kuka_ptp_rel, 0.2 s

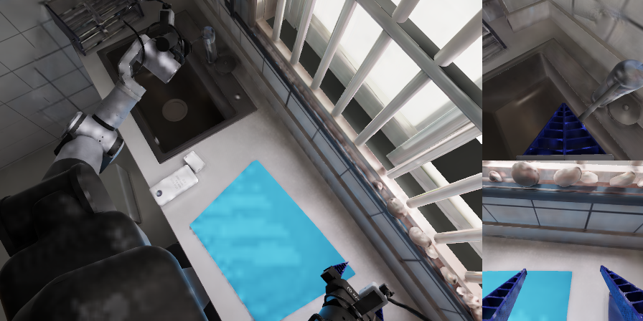R joints -11 -8 -7 -137 -15 87 -93, 441 -226 184, 80 11 -59, 15 -99 1, 103. L joints -12 45 26 -85 11 67 51, 401 687 140, 44 63 -64, 82 -58 0, 0. Camera 213 -23 978, 17 27 -95, 85 -53 0

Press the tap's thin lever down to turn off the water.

L: PTP_REL {A1 0.11, A2 -0.30, A3 -0.12, A4 0.33, A5 -0.25, A6 -0.57, A7 -0.09}
